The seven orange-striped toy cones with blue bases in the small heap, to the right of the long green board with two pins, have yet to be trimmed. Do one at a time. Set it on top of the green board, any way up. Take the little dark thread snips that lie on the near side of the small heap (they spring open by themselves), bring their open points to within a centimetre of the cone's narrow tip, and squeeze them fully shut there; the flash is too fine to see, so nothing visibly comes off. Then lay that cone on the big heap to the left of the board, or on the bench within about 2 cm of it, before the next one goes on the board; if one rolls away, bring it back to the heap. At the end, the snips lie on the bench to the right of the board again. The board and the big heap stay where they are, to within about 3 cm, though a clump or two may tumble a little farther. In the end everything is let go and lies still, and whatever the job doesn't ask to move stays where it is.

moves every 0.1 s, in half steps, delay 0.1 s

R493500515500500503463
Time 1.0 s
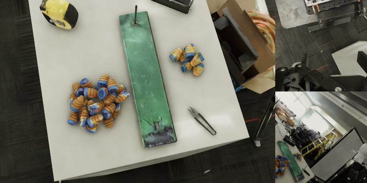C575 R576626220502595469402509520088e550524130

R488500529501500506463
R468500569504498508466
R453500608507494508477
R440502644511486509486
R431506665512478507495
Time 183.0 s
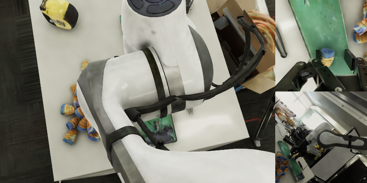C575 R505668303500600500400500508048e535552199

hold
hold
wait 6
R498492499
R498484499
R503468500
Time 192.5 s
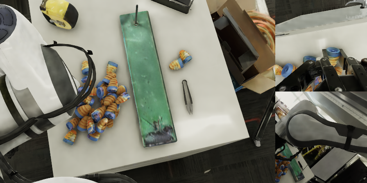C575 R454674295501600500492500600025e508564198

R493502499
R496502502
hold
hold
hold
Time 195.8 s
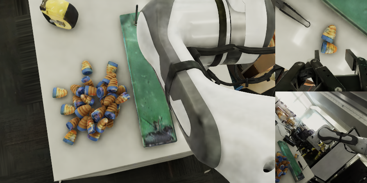C575 R528668320497600498426499567052e540561207

R508488499502498494500
R511482499502498494500
R512482497502498494500
R512484497502498494500
R512486494
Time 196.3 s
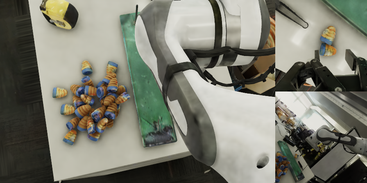C575 R528668320498600499425499567052e539562208

R508488493
R506490492
R505494491
R503500490
R503502490
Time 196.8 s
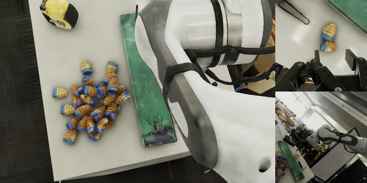C575 R529666321499600500425499566052e540561207

R502502491
R502502497
hold
hold
hold
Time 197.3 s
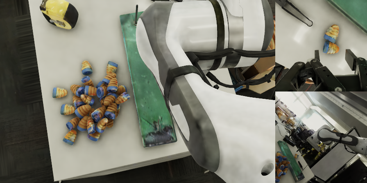C575 R530666319499600500425500566052e540561207

hold
hold
hold
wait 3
R495514503500510500500
R491528505500518500500
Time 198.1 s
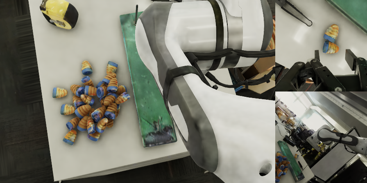C575 R530666319500600500426500567052e539561207

R491542505500516500500
R493554505500510500500
R496548505
R499536504
R498522506
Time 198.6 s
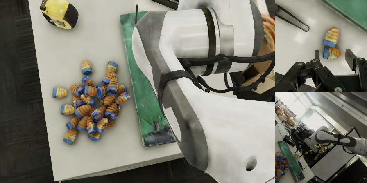C575 R529672319501600500430501572052e538562207

R496512505
R495508506
R496510505
R496510505499502502460
R496510505499502502460
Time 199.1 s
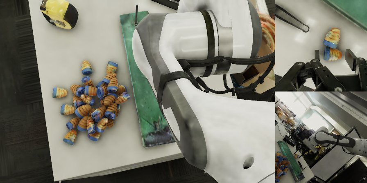C575 R529673319501600500431501572048e538563208

R496510505499500502460
R497506508500500503466
R497504508500500503471
R497504508500500503471
R497504508499500502471
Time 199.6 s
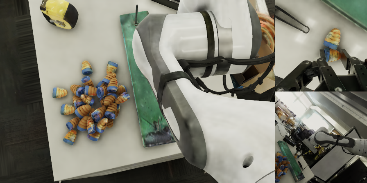C575 R529673319500600500431501573034e538563208

R497504508
R498504506
R498504503
R499504502
R500504500
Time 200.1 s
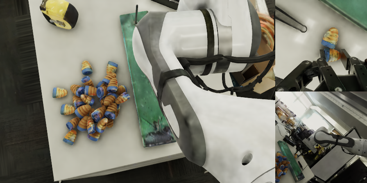C575 R529673320500600500431500573034e538564208

R498488499
R498470499
R484428488500504500490
R470386474498510499490
R430380437497518500490
R396386403496524499490
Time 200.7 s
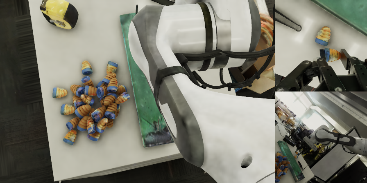C575 R524665321499600502434498575034e536561206

R388440386496524499490
R397494378494522498490
R443528401494514498490
R484542434497510498490
R512534459498506499490
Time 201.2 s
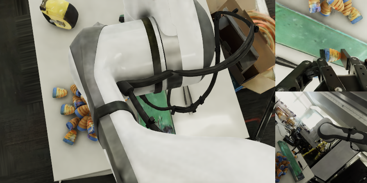C575 R504663308499600499442500581034e530554200

R522520472
R518508481
R511504483
R507498485
R506496487
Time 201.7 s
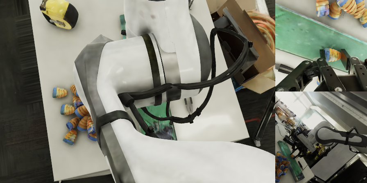C575 R506667306500600499443501582034e530554200

R506494487
R506492487
R506492487
R506492487
R504492485
R503490487
R501488488
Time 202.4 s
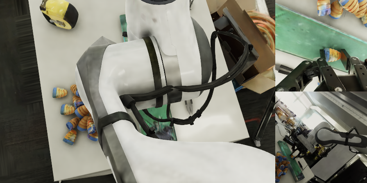C575 R507668306500600499443501582034e530553199

R500488490
R498492493
R498496496
hold
R498504503
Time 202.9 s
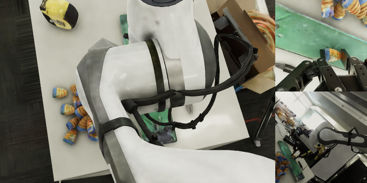C575 R507666304500600499443500582034e531551198

R499504504
R499504504
R501504506
R501504506
R501504506
R499504504
R499504504
R499504504
R501504506
R501502506
R501500506
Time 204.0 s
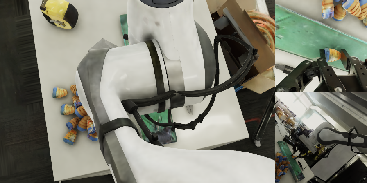C575 R507666304499600499443500582034e531551198

R501498506
R501502506
R500508503
R502510501501500498514
R502506501501500498513
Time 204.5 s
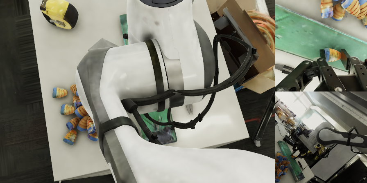C575 R507667304499600499443500582034e531552198

R502488501501500498513
R503468500500500500506
R520436488498472499500
R538408474498444499500
R572412447497404498492
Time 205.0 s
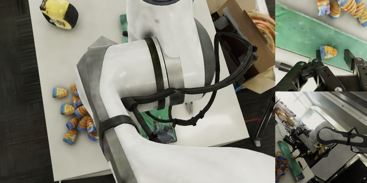C575 R507663307500600502436499577047e532550197

R595426428496382499492
R584454423494402498495
R588490411494392498500
R583514410495384496500
R564520423497402498500
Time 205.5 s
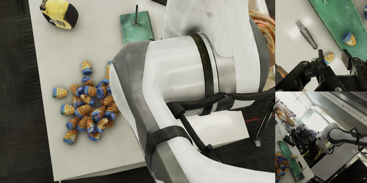C575 R521655301500600501405499530039e539544192

R552544437498418499500
R539566447500430500500
R525566459500448500500
R515560468500468500500
R506548479500482500500
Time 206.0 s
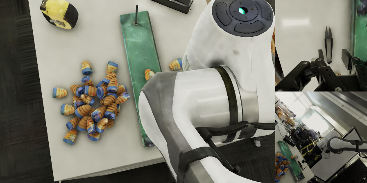C575 R530665294500600499401500485039e544542190

R503542487500488500500
R503534490501492498500
R505530491501494498500
R505524491
R505518491
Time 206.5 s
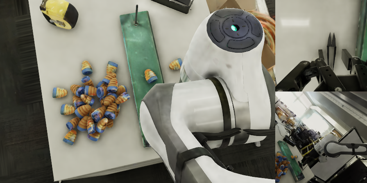C575 R530673293500600499402500481039e544544193

R505512491
R505508491
R505504491
R505502491
R505502491
R506502489
R506502489
